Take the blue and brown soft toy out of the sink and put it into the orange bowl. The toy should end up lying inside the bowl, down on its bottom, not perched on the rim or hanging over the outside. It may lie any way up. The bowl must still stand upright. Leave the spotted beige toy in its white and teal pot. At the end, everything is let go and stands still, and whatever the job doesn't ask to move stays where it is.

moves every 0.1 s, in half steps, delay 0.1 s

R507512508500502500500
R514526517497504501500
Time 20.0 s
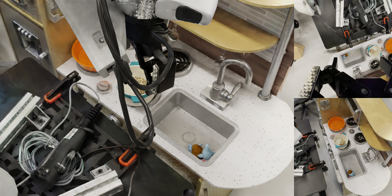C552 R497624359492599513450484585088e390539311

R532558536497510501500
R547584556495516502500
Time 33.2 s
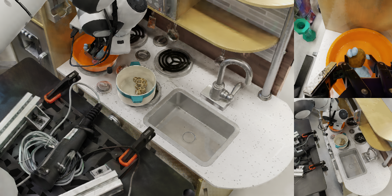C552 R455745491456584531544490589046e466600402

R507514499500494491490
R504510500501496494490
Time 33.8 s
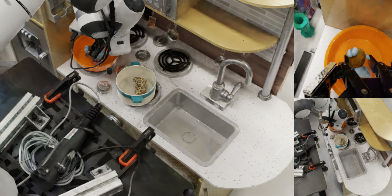C552 R456747491459586531541488590046e465601403

hold
hold
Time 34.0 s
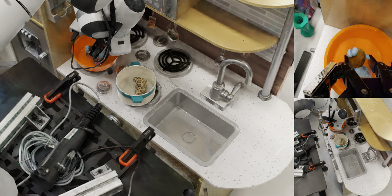C552 R457747491459586531541488590046e465601403

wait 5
R498498499500500500530
R498498499500500500530
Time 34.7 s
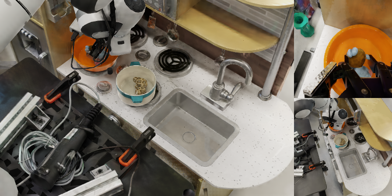C552 R457747491459586531541488590046e465601403

R498498499500500500530
R498498499500500500523
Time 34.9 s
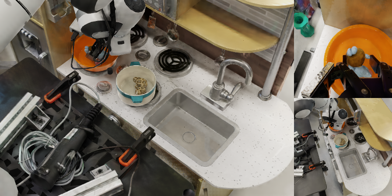C552 R457747491459586531541488590058e465601403

R498498499500500500513
hold
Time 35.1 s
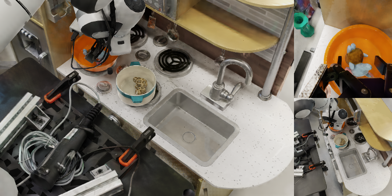C552 R457747491459586531541488590074e465601403

R506484494
R512468486
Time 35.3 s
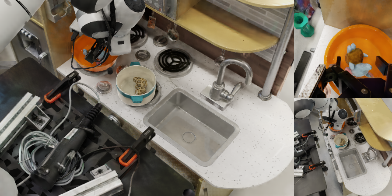C552 R457747491459586531541488590075e465601403

R531430469
R549394449
